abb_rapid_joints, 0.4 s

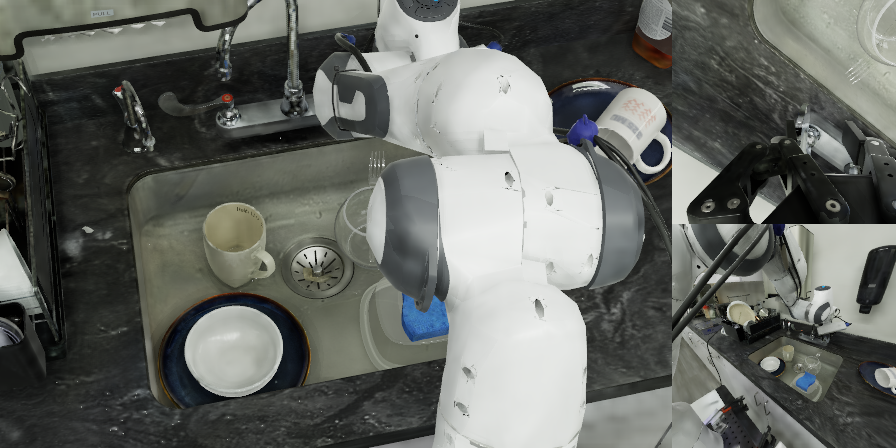R joints -17 29 10 -105 -4 158 -44, 743 -95 98, 41 -1 -91, -55 79 -26, 46. Camera -208 169 1165, 57 -11 -82, -19 -98 0
MoveAbsJ [-16.8,29.5,9.7,-104.8,-4.4,157.6,-44.4], vmax, fine, tool0;
g_MoveTo 45.6;

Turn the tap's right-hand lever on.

MoveAbsJ [-14.2,27.1,8.0,-108.8,-3.8,160.2,-37.5], vmax, fine, tool0;
g_MoveTo 45.7;
